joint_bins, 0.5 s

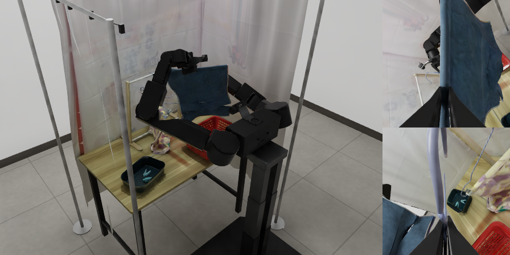R joints -67 31 37 -70 -114 -1 73, 690 -126 411, 16 95 -28, 53 -32 -78, 4. L joints 111 -28 -57 82 93 -64 -68, 491 23 636, 24 -76 -61, -61 37 -70, 9. Torso joints 80. Base. Camera -666 1067 1343, 62 -55 -56, -66 -75 0

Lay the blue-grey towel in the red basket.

102 130 134 153 152 132 128 0 128 126 127 130 128 129 127 0 128 128 128 128
